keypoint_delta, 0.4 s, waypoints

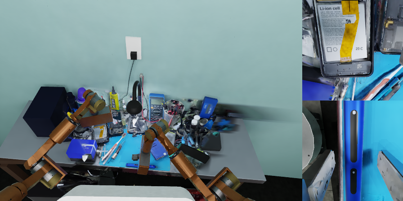R -30 933 425, -14 99 2, 6 -1 100, 36. L -261 871 603, -2 100 9, 97 0 25, 84. Camera 960, 1 73 68, 100 -2 0

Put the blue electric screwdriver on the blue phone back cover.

R501504499500500502500500502 L500500500501500499500500500
